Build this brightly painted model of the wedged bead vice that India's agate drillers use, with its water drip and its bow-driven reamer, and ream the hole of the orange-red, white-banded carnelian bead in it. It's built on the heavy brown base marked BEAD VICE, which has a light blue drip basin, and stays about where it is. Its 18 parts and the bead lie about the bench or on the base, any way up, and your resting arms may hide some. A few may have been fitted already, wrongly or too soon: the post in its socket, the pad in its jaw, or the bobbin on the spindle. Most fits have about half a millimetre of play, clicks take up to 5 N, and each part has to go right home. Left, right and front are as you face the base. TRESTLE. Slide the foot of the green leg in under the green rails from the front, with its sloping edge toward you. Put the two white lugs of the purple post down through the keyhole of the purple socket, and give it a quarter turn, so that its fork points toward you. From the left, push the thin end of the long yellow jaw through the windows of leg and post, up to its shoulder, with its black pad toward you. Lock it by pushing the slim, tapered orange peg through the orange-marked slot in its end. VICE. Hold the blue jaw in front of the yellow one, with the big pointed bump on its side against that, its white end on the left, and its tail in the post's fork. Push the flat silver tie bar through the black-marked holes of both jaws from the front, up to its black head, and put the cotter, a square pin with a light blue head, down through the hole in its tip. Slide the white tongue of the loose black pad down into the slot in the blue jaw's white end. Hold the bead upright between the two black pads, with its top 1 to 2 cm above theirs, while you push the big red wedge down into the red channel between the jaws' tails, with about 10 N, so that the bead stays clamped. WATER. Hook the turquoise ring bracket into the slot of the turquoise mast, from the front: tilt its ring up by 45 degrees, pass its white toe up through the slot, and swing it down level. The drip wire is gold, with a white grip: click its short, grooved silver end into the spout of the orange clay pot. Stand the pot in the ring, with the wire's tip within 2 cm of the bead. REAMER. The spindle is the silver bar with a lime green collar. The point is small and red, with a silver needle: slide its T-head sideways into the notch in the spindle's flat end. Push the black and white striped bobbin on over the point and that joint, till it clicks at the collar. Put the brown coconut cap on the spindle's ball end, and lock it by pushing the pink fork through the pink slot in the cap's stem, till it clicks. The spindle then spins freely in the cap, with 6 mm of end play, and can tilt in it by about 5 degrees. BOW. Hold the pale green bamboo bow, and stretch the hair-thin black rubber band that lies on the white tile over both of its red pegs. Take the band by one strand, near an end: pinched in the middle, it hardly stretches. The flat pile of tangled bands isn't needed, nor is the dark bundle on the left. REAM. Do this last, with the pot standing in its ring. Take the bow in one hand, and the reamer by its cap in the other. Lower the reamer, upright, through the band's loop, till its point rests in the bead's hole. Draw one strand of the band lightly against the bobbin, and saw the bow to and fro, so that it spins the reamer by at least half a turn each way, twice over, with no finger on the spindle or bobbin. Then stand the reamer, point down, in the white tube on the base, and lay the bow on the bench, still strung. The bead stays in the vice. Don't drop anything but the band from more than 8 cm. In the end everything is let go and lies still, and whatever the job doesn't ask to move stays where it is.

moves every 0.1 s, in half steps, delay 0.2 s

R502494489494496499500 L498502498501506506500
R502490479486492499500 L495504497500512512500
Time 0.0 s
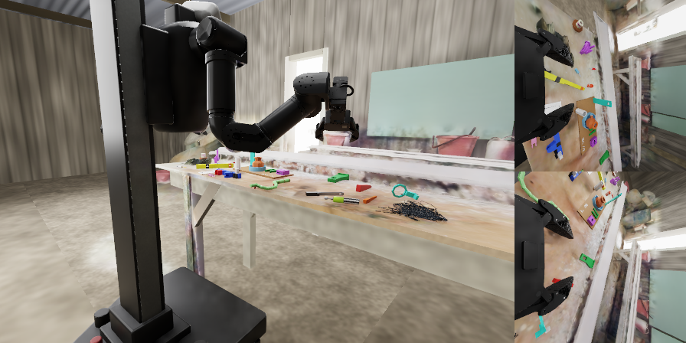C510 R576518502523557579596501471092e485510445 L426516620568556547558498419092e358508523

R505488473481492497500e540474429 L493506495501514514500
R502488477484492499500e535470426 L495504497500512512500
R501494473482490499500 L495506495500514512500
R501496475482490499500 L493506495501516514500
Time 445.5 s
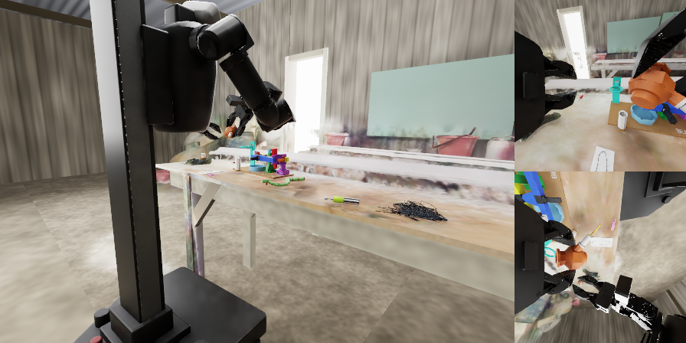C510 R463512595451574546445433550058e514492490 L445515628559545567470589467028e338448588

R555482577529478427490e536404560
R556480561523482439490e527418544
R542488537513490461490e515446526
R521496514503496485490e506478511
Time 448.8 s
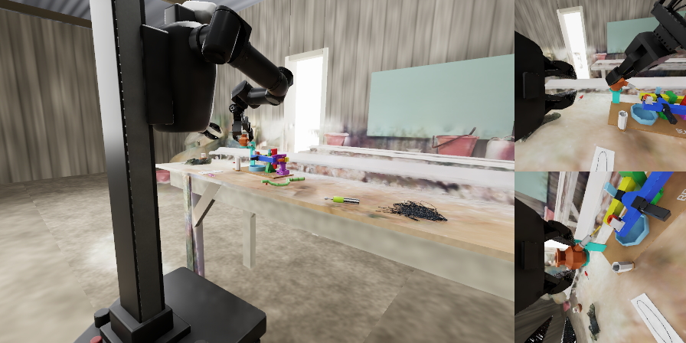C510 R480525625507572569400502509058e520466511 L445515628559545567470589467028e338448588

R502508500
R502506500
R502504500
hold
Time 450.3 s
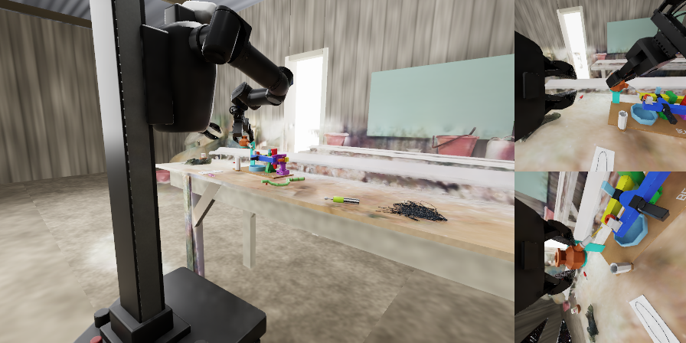C510 R481527625507572569400502509063e520466511 L445515628559545567470589467028e338448588

hold
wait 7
R499478492e507494497
R497428472e524480489
R496384458e537468483
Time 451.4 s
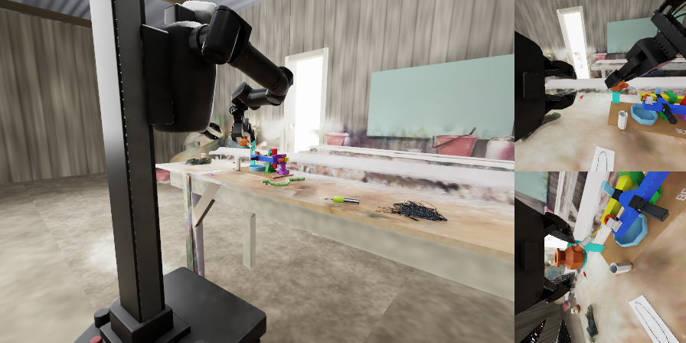C510 R480527624508572569400502509073e521466510 L445515628559545567470589467028e338448588

R498394466e530470484
R497446486e515486493
R500486498
hold
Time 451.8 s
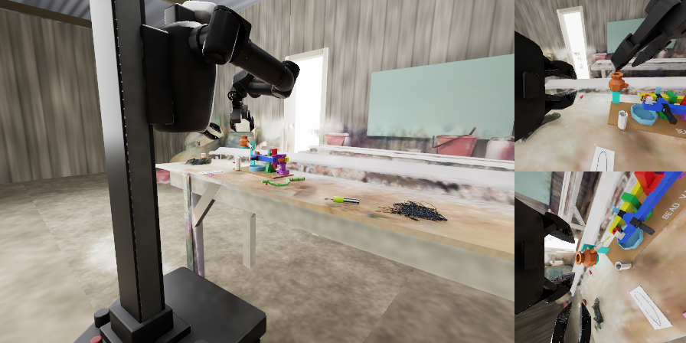C510 R480510617507572569400502509073e525462508 L445515628559545567470589467028e338448588

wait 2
R505496493e505498495
R520496474496502499500e517492485
R537494448491506498500e531482472
R552492421487508496500e545474457
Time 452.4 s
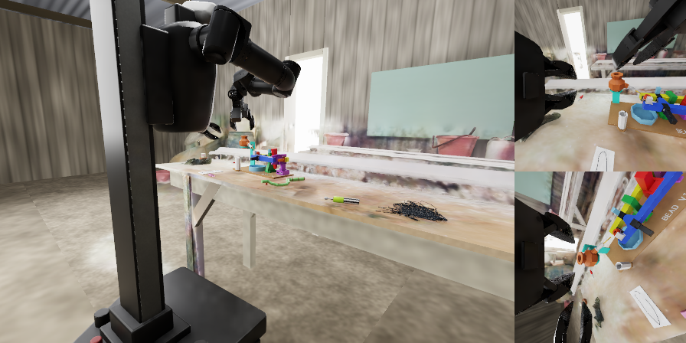C510 R481509615508573568400502509073e527461506 L445515628559545567470589467028e338448588

R564490394483510495500e552468443
R570488373478512492500e554462431
R568488355474512491500e555458423
R563486338472510491500e551456413
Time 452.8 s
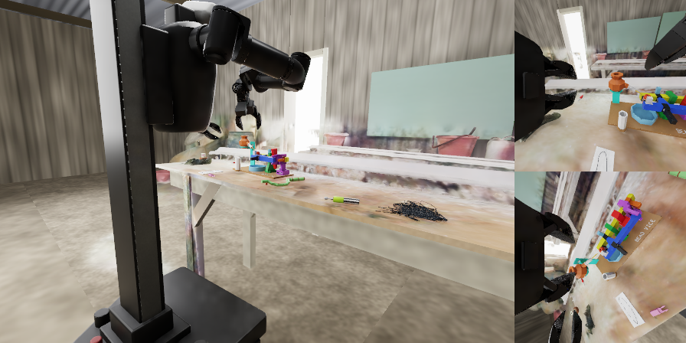C510 R492508596514580559401506515073e536456496 L445515628559545567470589467028e338448588

R559484328470510491500e545456404
R551484326470510491500e535458404
R542482333472508491500e525464408
R531482348474506491500e517470417
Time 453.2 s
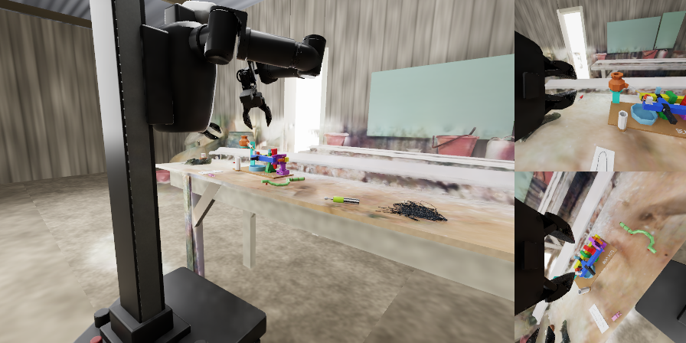C510 R505506562523590538404516521073e545447479 L445515628559545567470589467028e338448588

R521484372477506494500e509474431
R513488404483504495500e505482448
R508492444489502496500e502490469
R502498479e500496490
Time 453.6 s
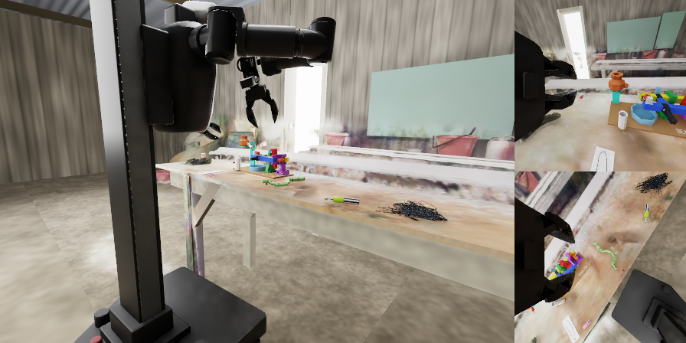C510 R510503532529594520406525522073e549441464 L445515628559545567470589467028e338448588

R502500498
R500500500
hold
hold
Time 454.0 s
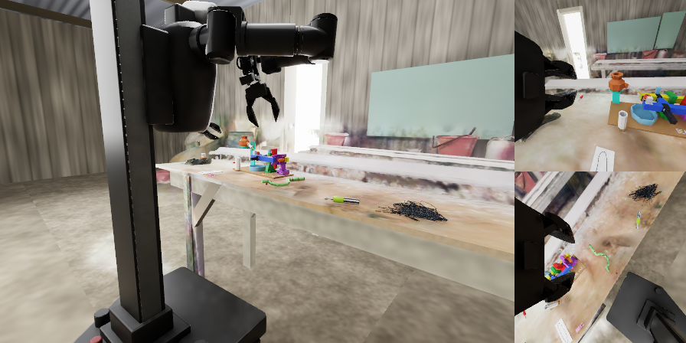C510 R511502527530594516406526521073e549441460 L445515628559545567470589467028e338448588

Re499502496
R500506502502502502500e500506490
R503514504505502505500e499512482
R504520501505504507500e499518474
R506526501508506509500e498524468
R511534502508508509500e495526460
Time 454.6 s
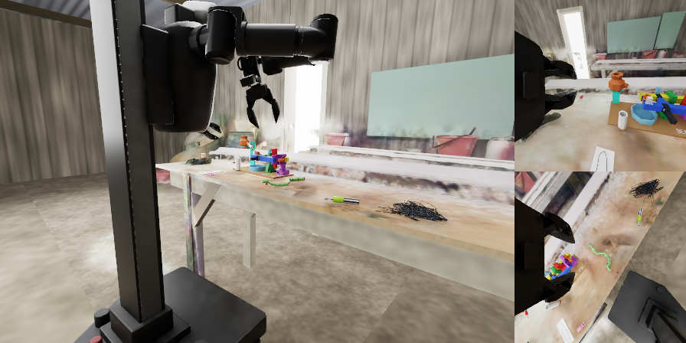C510 R511504528528594518406524523073e549442458 L445515628559545567470589467028e338448588

R516540497508510509500e494528454
R521546492508510509500e490528447
R530550484507510507500e487524441
R536554477507510503500e484520436
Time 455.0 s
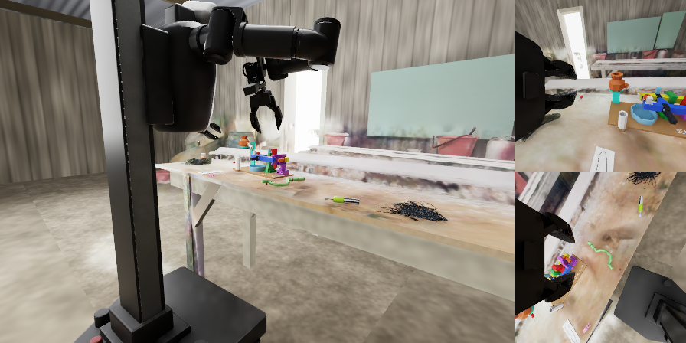C510 R514511528524594523406517530073e548447450 L445515628559545567470589467028e338448588

R543558468504510501500e482514434
R547562457502508500500e479504433
R554564443499506496500e477494431
R560564430495504493500e477486433
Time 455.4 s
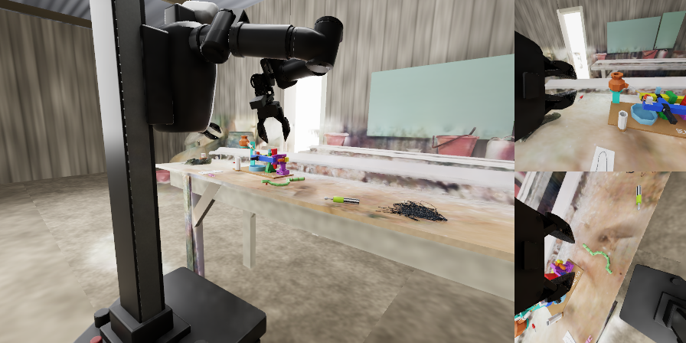C510 R522522524524593526408513536073e545450438 L445515628559545567470589467028e338448588

R564562417490500490500e476474439
R566558404485496486500e478464445
R566554394483492485500e479454451
R564548386479486486500e482444461
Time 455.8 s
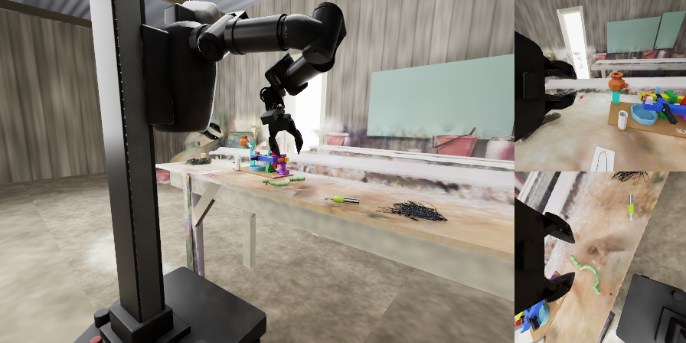C510 R535534510530592523409521536073e540446425 L445515628559545567470589467028e338448588

R561540379473482487500e487438474
R561530381469478485500e492432491
R561524381465470486500e499426506
R554518386461466489500e504428520
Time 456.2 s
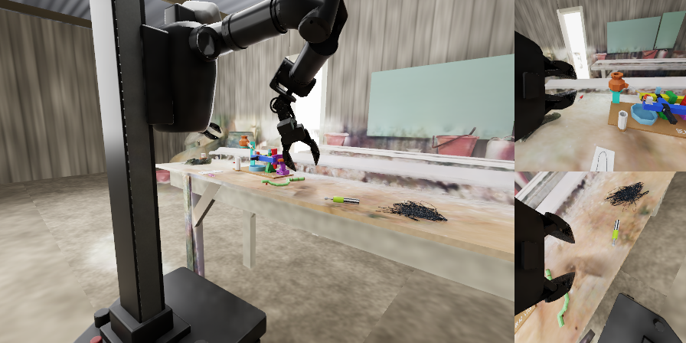C510 R549543489539591513409535522073e537435418 L445515628559545567470589467028e338448588

R550508397462464491500e508434531
R547502412460460493500e512440543
R543500425458458496500e516450554
R536500442461458499500e518458564
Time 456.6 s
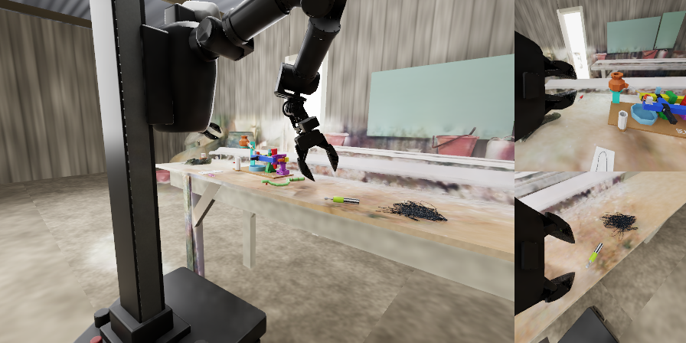C510 R561545467544590500411544488073e538422422 L445515628559545567470589467028e338448588

R530502456462458501500e520468572
R525504469462456503500e520480576
R517508485464456505500e521492578
R509514494466458504500e521504578
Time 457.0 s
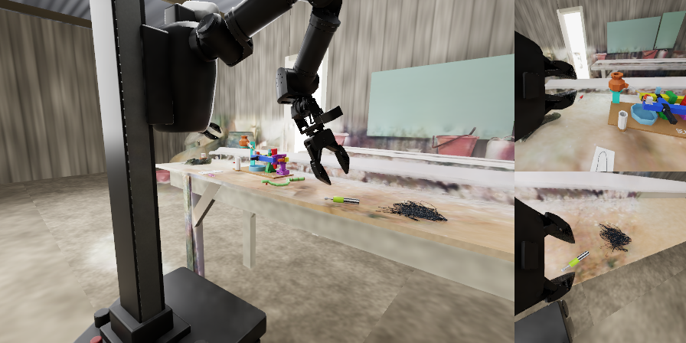C510 R569545456547588490421536450073e542414435 L445515628559545567470589467028e338448588

R501520506469460506500e518512576
R492524514473464509500e515518570
R489526516477466508500e512520565
R485526517479470506500e509524559
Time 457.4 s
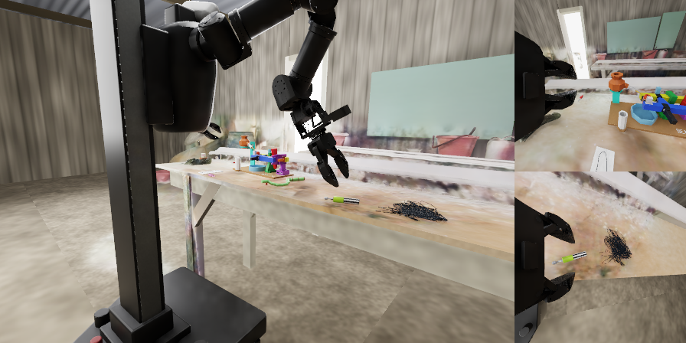C510 R571548456548586484440519423073e545414450 L445515628559545567470589467028e338448588

R481526518483474507500e508526551
R479526520487478508500e504522542
R484520513489482506500e502520534
R488516510493486503500e502518524
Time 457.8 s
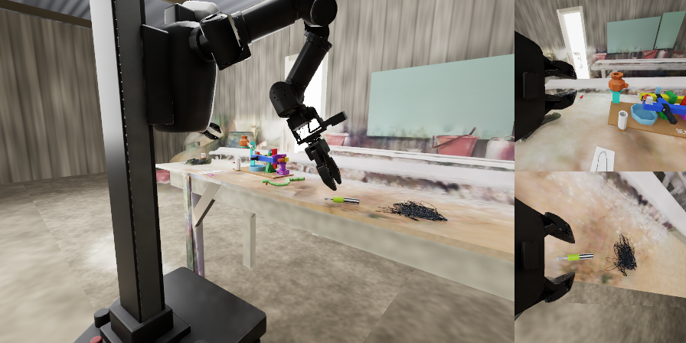C510 R568553460547586482456505410073e547418461 L445515628559545567470589467028e338448588

R491510508496492501500e501512514
R494504503e501506506
hold
hold
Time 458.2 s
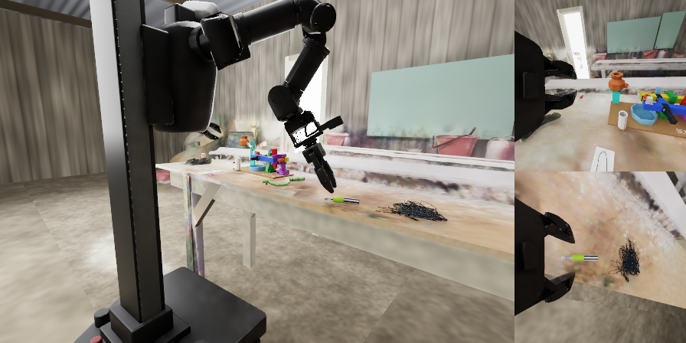C510 R566555462547586482463500407073e547421465 L445515628559545567470589467028e338448588

hold
hold
R502506500500500500468
R506512499500500500467
R508512499500500500474
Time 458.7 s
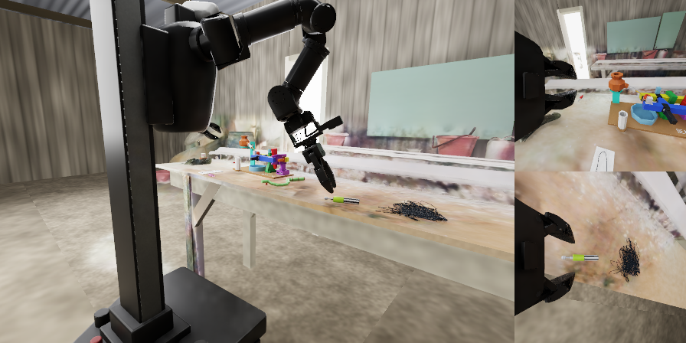C510 R566555462547586482464500407071e547421465 L445515628559545567470589467028e338448588

R506510499500500500490
R504510499
R504510499
R504510499
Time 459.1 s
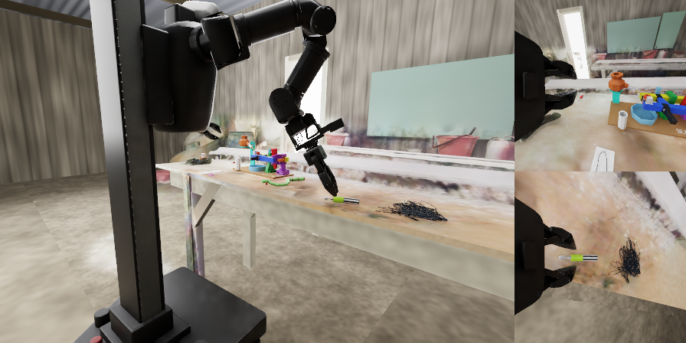C510 R567557461547586481464500407042e548423466 L445515628559545567470589467028e338448588

R504510497
R502510498
R502508500
R504508501
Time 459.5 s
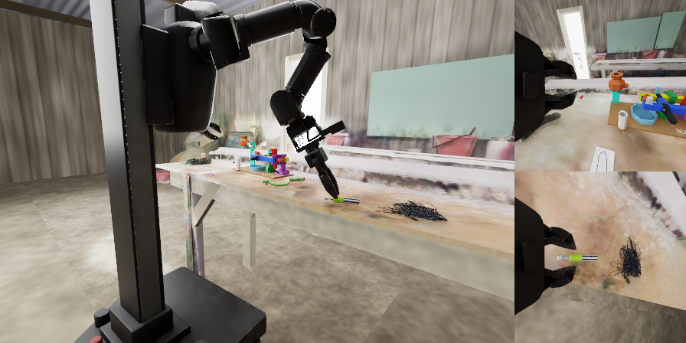C510 R568559461547586481464500407042e548424466 L445515628559545567470589467028e338448588

R504508499
R504508497
R502510500
R504508499
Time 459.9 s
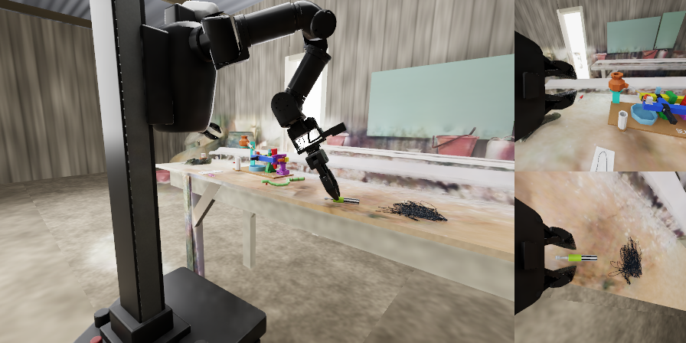C510 R569560461547586481464500407042e548425466 L445515628559545567470589467028e338448588

R504508499
R502506498
R500504498
hold
